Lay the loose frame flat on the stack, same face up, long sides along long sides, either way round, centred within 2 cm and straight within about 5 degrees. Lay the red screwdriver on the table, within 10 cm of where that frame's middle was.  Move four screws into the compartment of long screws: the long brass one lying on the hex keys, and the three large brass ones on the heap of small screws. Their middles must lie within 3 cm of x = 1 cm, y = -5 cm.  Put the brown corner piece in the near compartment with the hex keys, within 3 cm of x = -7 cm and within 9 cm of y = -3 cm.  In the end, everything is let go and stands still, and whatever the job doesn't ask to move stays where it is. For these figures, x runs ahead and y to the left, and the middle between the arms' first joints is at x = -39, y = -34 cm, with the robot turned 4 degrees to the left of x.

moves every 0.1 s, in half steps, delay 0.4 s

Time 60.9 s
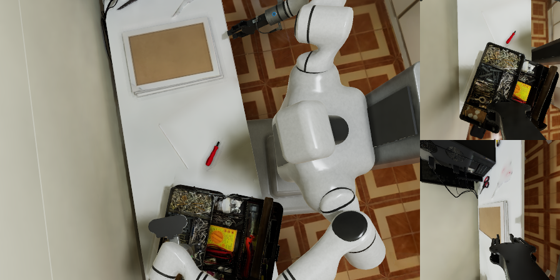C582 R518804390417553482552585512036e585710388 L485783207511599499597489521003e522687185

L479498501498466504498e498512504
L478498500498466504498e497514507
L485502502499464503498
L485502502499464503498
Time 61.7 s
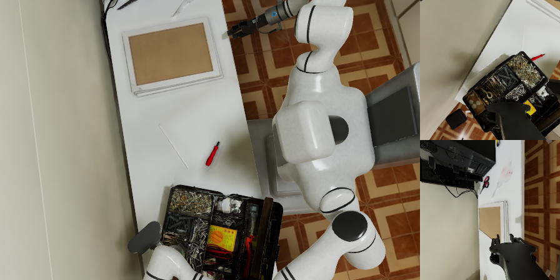C582 R518804390417553482552585512036e585710388 L477783207506600501572495569003e521689187

L481502503500466504498
L483506504500468504498
L485510502498468504498
L492516503498482501498
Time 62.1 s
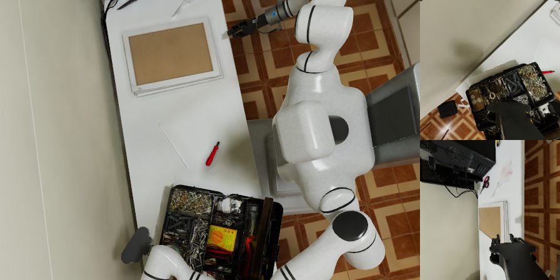C582 R518804390417553482552585512036e585710388 L473783206503600500551498586003e520689188

L497520502
L499518503
L501518502
L501516502
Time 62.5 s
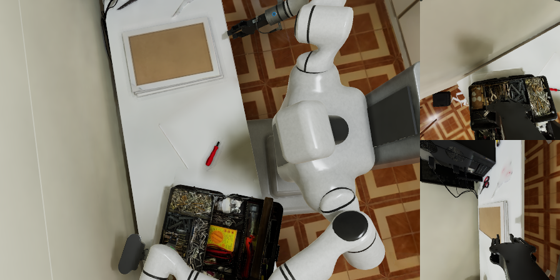C582 R518804390417553482552585512036e585710388 L470784206500600500530500595003e519690189

L501516502
L499516503
L501510502
L501504502
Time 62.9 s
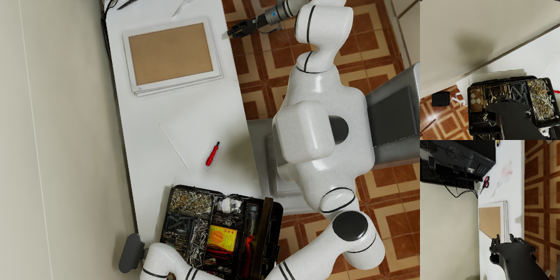C582 R518804390417553482552585512036e585710388 L469787207500600500529500596003e519692190

hold
hold
hold
hold
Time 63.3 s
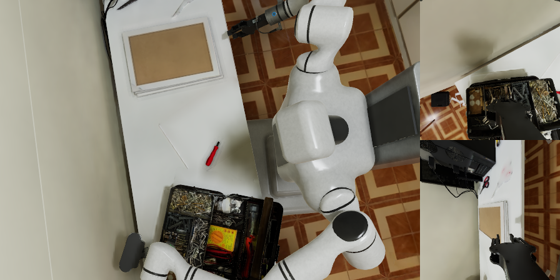C582 R518804390417553482552585512036e585710388 L469789207500600500529500596003e519693191

L502502499500502500514
L502502499500502500509
L500500500500500500506
hold
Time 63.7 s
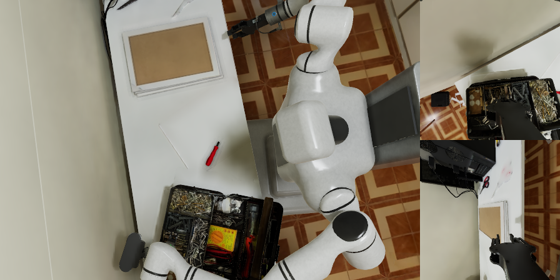C582 R518804390417553482552585512036e585710388 L469789207500600500529500596003e519693191

hold
hold
L508478509
L515456516501502497500
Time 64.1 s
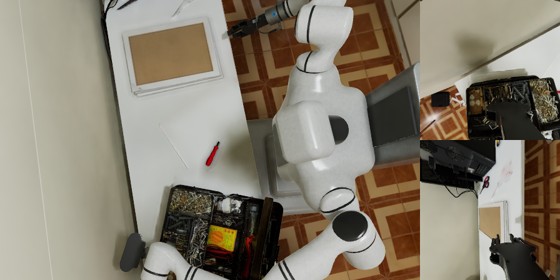C582 R518804390417553482552585512036e585710388 L470790207500600500530500596012e519693191

L530464533500506496500
L541482545498506494500
L550494553499510491500
L549494552499510491500
L552494555499510491500
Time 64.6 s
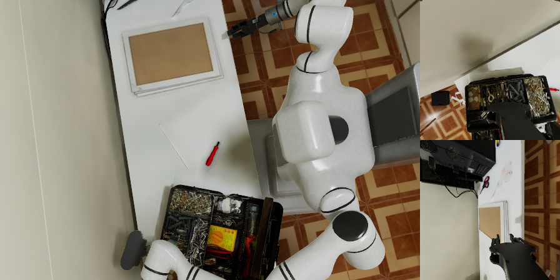C582 R518804390417553482552585512036e585710388 L472785209502600500530500595012e519691190

L547494551499508491500
L531496535501506494500
L524498527500506496500
L525498524500504496500
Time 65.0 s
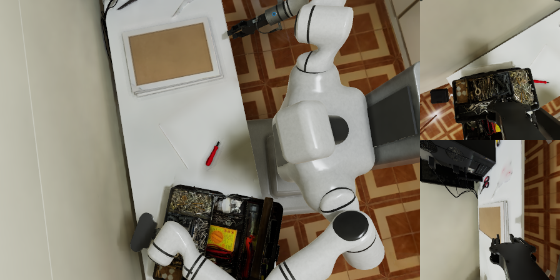C582 R518804390417553482552585512036e585710388 L482783219507600499534499594012e518690190

L524496527500506496500
L520498520
L516498518e499512506
L514498515501502497500e500512504
